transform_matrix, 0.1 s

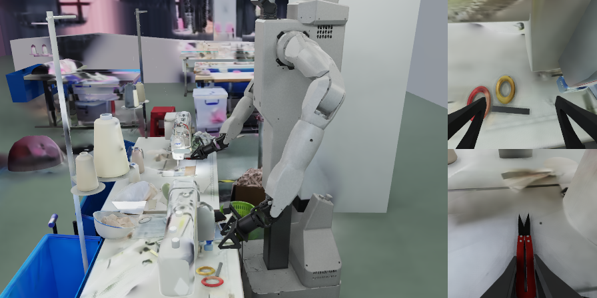R 443 -357 14, 86 -19 -48, -21 -98 1, 18. L 410 680 97, 77 -20 -61, -26 -97 -2, 81. Base. Camera 584 1871 879, -14 -93 -34, -99 15 0
right matrix: 0.472 -0.214 0.855 0.443 -0.095 -0.977 -0.192 -0.357 0.876 0.010 -0.481 0.014; gripper: 0.018
left matrix: 0.582 -0.259 0.771 0.410 -0.170 -0.966 -0.196 0.680 0.795 -0.017 -0.606 0.097; gripper: 0.081
base: 0.000 0.000 0.000

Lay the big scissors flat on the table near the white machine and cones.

right matrix: 0.476 -0.212 0.854 0.443 -0.095 -0.977 -0.190 -0.357 0.874 0.010 -0.485 0.015; gripper: 0.000
left matrix: 0.523 -0.288 0.802 0.432 -0.165 -0.958 -0.236 0.688 0.836 -0.009 -0.548 0.101; gripper: 0.082
